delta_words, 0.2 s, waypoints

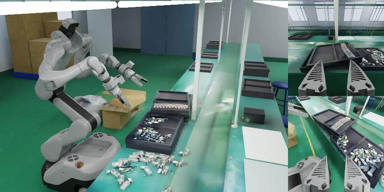R -127 680 1702, 47 82 32, 57 0 -82, 72. L -1 641 2061, 82 49 -30, -34 0 -94, 107. Base. Camera 886, 0 34 94, 100 0 0

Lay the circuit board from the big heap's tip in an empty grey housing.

R right 0 close 1 L open 1 B510497500
